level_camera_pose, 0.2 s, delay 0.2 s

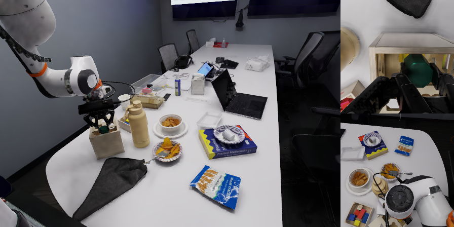R -351 467 659, 0 100 -2, -93 0 -36, 37. Camera 620, -3 52 86, 100 6 0
R412617415500600498407500464037

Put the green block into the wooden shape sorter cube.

R412627416500600500407500464000
